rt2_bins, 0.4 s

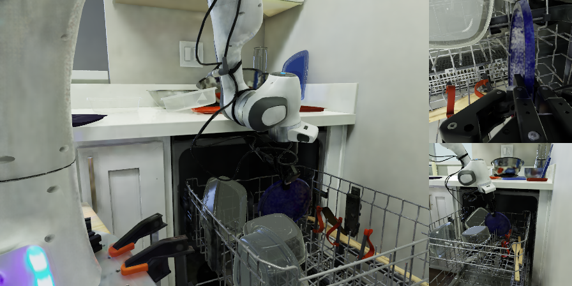R 656 175 -203, 26 13 -96, 34 92 21, 10. Camera 2 -328 93, 59 78 -20, 80 -60 0

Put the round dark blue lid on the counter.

0 126 125 138 128 128 128 255
